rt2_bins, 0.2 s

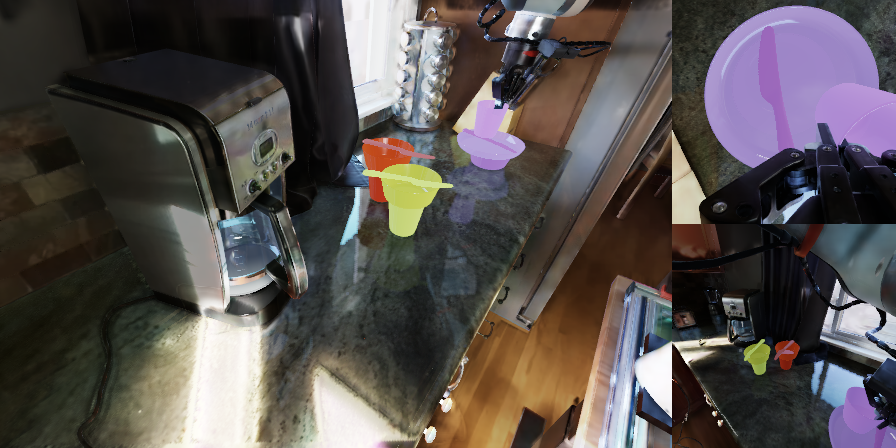R 504 -419 162, 5 11 -99, 24 96 12, 3. Camera 260 548 450, 52 -61 -61, -76 -65 1

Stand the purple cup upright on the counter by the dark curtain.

0 128 128 127 128 128 128 255
